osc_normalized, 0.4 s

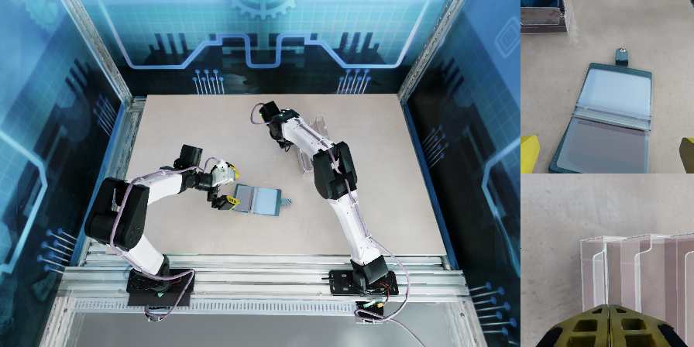R 517 -129 48, 46 -42 -78, 11 -85 52, 0. L 279 86 90, 5 -86 -51, -100 -7 1, 93. Camera -159 -6 953, 50 1 -87, 1 -100 -1

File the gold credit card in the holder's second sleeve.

[0.007, 0.000, 0.004, 0.000, 0.000, 0.000, 1.00, 0.000, 0.000, 0.000, 0.000, 0.000, 0.000, -1.00]
